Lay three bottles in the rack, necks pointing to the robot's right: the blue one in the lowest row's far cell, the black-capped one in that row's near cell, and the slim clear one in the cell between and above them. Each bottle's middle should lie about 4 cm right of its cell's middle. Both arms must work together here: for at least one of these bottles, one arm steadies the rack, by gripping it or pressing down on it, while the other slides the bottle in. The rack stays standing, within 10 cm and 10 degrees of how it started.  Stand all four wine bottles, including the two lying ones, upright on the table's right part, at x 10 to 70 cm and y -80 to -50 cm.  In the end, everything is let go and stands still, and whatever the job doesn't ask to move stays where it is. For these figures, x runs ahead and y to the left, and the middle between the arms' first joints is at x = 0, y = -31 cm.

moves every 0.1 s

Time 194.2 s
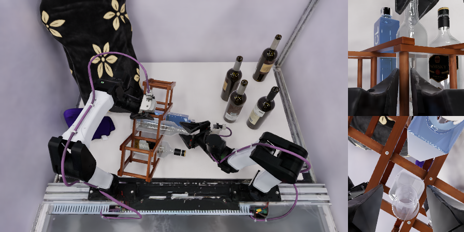C560 R502710356446519582492596473063 L475690356580560495481516403012

R501503501
R500502500
hold
hold
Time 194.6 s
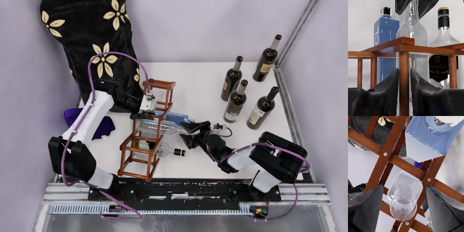C560 R502710357447519582493596473063 L475690356580560495481516403012

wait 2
R507502495498499498500 L499501499499499501540
R515505489497499496500 L499501499499499501540
R526503481496498494500 L499500499499500500540
R532496476496496495500 L502494496500500497510
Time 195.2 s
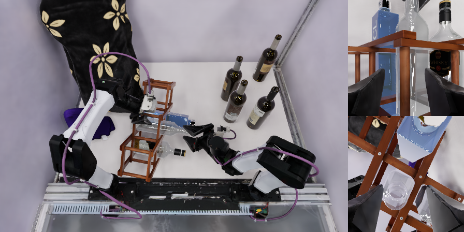C560 R507712353448524582497595470063 L473693357577563495482515403055

R525495481496496497500 L503492495500500496506
R526491490496496498500 L496488492499502496500
R524491495495496497500 L489484488497503497500
R521493496495496497500 L488483488497503497500
